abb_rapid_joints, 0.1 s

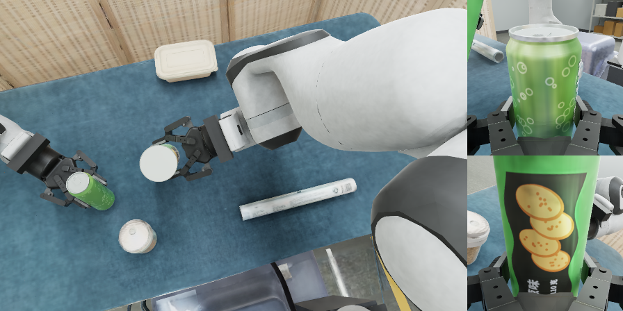R joints 14 20 3 -131 91 109 136, 443 106 163, -11 96 -26, 85 23 47, 63. L joints 50 55 -32 -94 -11 76 102, 424 295 86, -62 -75 -24, -77 64 1, 53. Camera 165 -6 776, 39 -6 -92, -18 -98 -1
T_ROB_R: MoveAbsJ [13.8,20.5,2.9,-131.1,90.9,109.2,135.6], vmax, fine, tool0;
T_ROB_R: g_MoveTo 62.8;
T_ROB_L: MoveAbsJ [50.3,55.2,-31.9,-93.9,-11.4,76.1,101.8], vmax, fine, tool0;
T_ROB_L: g_MoveTo 53.2;

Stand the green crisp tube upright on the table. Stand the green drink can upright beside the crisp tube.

T_ROB_R: MoveAbsJ [16.0,19.5,6.1,-135.1,105.0,114.9,142.1], vmax, fine, tool0;
T_ROB_R: g_MoveTo 22.9;
T_ROB_L: MoveAbsJ [49.5,57.7,-31.5,-92.1,-10.2,76.5,102.4], vmax, fine, tool0;
T_ROB_L: g_MoveTo 13.2;
